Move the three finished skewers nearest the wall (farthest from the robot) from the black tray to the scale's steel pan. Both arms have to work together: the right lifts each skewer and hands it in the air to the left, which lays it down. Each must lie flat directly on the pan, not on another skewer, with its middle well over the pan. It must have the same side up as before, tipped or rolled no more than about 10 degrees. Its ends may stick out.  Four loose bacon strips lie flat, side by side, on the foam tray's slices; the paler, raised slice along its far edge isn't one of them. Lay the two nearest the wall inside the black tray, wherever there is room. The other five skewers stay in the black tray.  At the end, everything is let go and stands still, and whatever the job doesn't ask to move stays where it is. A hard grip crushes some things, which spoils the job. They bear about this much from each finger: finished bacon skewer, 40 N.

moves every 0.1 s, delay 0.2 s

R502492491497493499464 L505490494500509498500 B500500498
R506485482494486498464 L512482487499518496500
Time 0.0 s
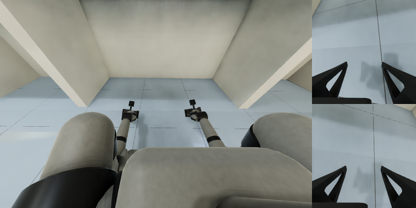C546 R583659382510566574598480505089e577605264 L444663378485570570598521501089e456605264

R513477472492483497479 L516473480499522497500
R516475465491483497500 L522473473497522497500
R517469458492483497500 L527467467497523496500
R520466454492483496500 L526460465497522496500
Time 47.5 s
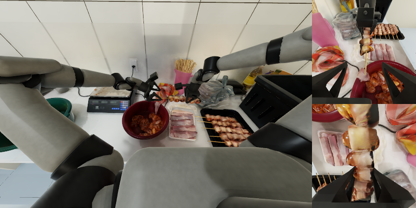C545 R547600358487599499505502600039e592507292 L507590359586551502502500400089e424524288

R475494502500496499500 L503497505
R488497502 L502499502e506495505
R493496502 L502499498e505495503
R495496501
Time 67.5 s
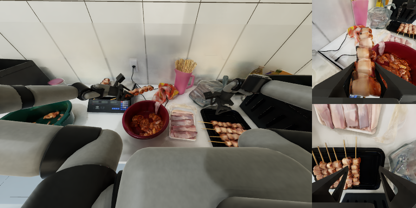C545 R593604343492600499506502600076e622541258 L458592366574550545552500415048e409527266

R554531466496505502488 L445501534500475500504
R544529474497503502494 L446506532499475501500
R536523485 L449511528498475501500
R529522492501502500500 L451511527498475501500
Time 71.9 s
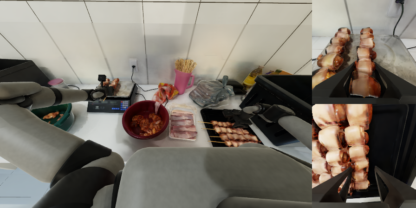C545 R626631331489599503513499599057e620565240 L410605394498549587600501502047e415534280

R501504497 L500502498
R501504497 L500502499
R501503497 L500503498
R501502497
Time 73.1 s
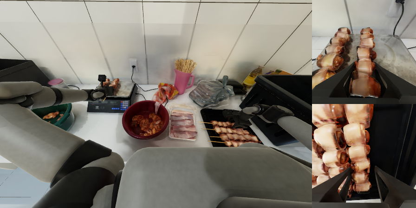C545 R626632331489599502513500599055e620565240 L410605394498549587600501502051e415534280

R499497501500500500488
R499497501500500500488
R499497501500500500488
R500497502500500500488
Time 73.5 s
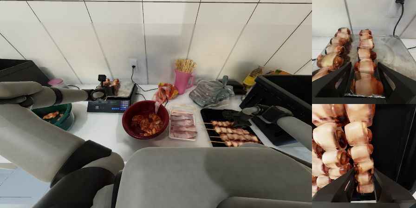C545 R627633330489599501513501599038e620565240 L410605394498549587600501502068e415534280

R500497502501500500488
R500498501501500500494
R500498501501500500494
R499487502500500500494 L500487495
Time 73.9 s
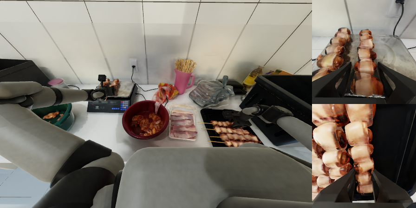C545 R627633330489599500513501599034e620565240 L410605394498549587600501502068e415534280

R499477502500500500504 L500474491
R492464505 L508460486500506501500
R485458507 L517452484501512501500
R465463513 L541464484502519499500
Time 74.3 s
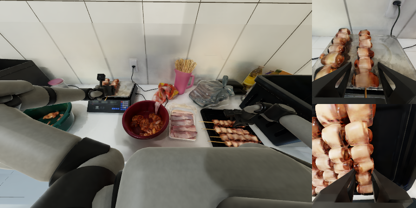C545 R627628330490599499514502599034e620565240 L411601391500550586600501500068e413532276

R449469519502498500500 L559478485502524498500
R437476521501495500500 L568492482500526499500
R437479522501495499500 L565496482500525500500e496506491
R438480523501496498500 L566496482501525500522e498505497
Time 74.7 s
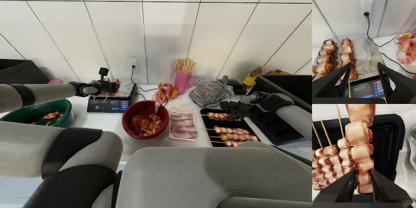C545 R611615335489599500514502599034e621560244 L428590384524550583596501472068e409527267

R438478524501496498500 L566496482501525499522
R441476525502495497500 L567501480499526500512
R441476526502496496500 L567500480500526501500
R440483523501496496500 L567501479500526501500
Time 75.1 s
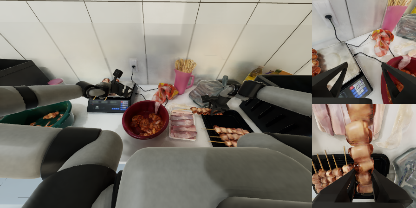C545 R584610342486599498509503600034e621537262 L455589376552549570580500440088e409528267

R440494516498497498500 L567504478499526501500
R441495514498497499500 L566505478499526501500
R441490518500497499500 L563504479499526500500e520495528
R449489517500497499500 L551504483499525500500e521498528
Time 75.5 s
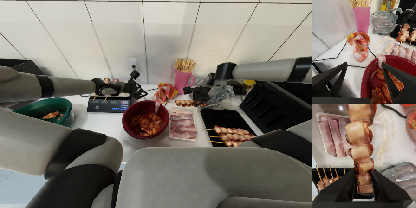C545 R559602351489599499505502600034e607518283 L483589368574550546552502415089e415523275

R456491515 L544503486499525501500
R467495510500498500500 L533503490499525501500
R474495508500497500500 L527501491500525500500
R486497504 L512503496500514500500
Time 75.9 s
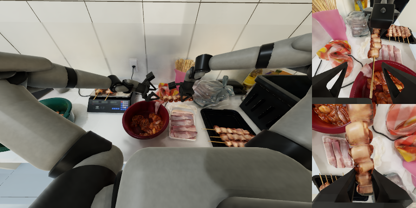C545 R540598358490600499501502600034e593515294 L504589361585550515517501401089e423521286

R494497502 L505503497499505501500
R497498500
R498497501
R498497501 L500498501
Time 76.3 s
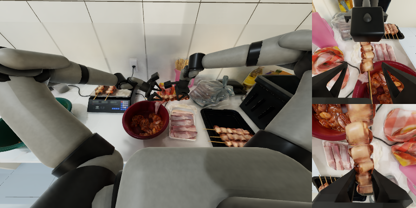C545 R535598359491600498500502600034e589514297 L508590360586551500500501400089e428522291

R498498501 L500498501
L500498501
hold
hold
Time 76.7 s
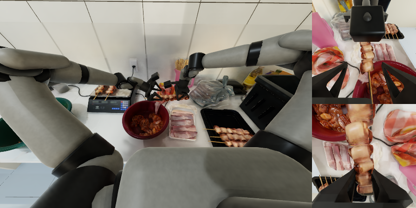C545 R535597359491600498500502600034e589514297 L508590360586551500500501400089e428522292

hold
L507503498501498500494
L513508496501497499494
L520513493500497499488
L521518491498497500491
L519514492499497500500
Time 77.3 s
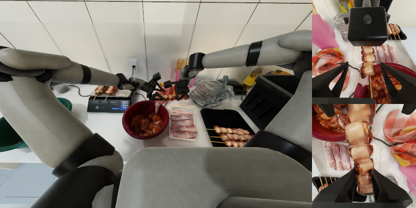C545 R535597359491600498500502600034e589514297 L512591360586550503502502400081e429522292

L514510494500496499500
L507505497500497499494
L503503497499499500494e503497502
R500498500 L501501498499500500488e503496502
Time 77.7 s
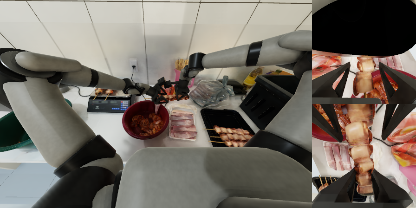C545 R535597359491600498500502600034e589514297 L518596358586550506506502400073e431524295

L501500498499500500488
L499500500500499500488
L499500500500499500488
L499500500500499500488
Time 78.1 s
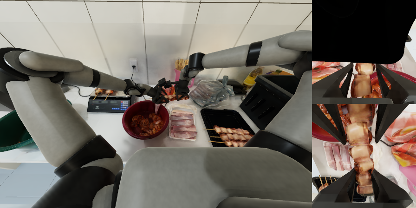C545 R535597359490600498500502600034e589515297 L519596357587550506506501400056e431524295

L499499501500499500488
L500499500500500500488
L500499500500500500488
L500499500500500500488
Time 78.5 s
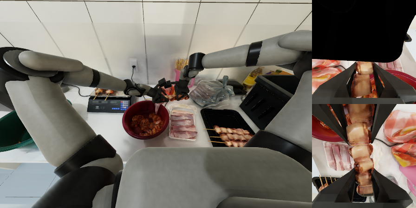C545 R535597359490600498499502600034e589515297 L519597357586550506506501400040e432524295

L500499500500500500494
L500499500500500500494
R501499500500500500539 L500499500500500500494
R501499500500500500539 L500499500500500500504
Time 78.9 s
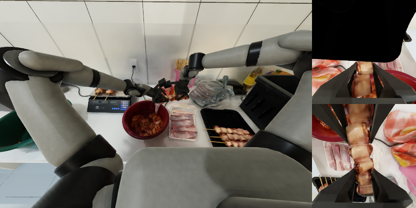C545 R535597359490600498499502600034e589515297 L519597357586550506506501400038e432524295

R501499500500500500526 L500498501
R501500500500500500506 L501498501
L501498501
hold
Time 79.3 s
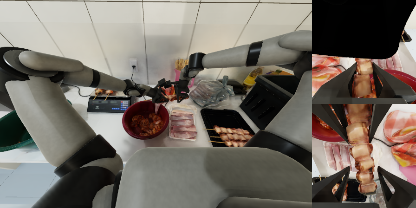C545 R535597359490600498500502600071e589515297 L519597357586550506506501400037e431524295

hold
R512498500500500500519 L490497499
R525498500500500500519 L479496499
R542498499500501500510 L465493498
R548497498 L460490497
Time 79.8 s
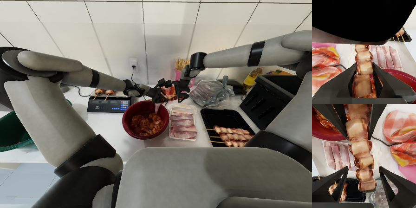C545 R537597360490599499499501600084e591515295 L516597357586550507507501400037e430523294

R548506486500500502500 L452488498501495499500
R544516474500500504500 L447486499501490499500
R527531465499500505500 L443487503501483499500
R513538466500500505500 L442486508501477500500
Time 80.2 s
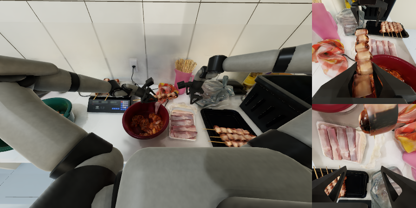C545 R556599357489599500499500600089e603517286 L498595356586550511512501401037e421524284

R502538478501499504494 L444487516502475500500
R499538487499500504494 L447485522503475499500
R499528496500500503488e499505505 L448488529502475499500
R500521499500500503488e497499506 L451490533502476500500
